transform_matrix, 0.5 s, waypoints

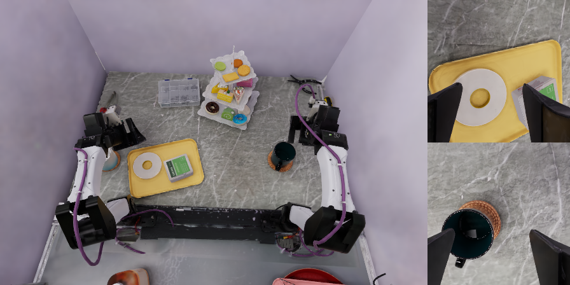R 293 -345 172, 64 -3 -77, -5 -100 0, 90. L 272 304 132, 65 -27 -71, 9 -90 43, 71. Camera -161 -13 972, 46 1 -89, 4 -100 1
right matrix: 0.764 -0.047 0.643 0.293 -0.037 -0.999 -0.030 -0.345 0.644 -0.001 -0.765 0.172; gripper: 0.090
left matrix: 0.755 0.089 0.650 0.272 0.342 -0.899 -0.274 0.304 0.560 0.429 -0.709 0.132; gripper: 0.071

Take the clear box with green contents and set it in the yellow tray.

right matrix: 0.765 -0.047 0.643 0.293 -0.037 -0.999 -0.030 -0.345 0.644 -0.001 -0.765 0.172
left matrix: 0.671 0.131 0.730 0.310 0.185 -0.983 0.005 0.382 0.718 0.131 -0.684 0.165
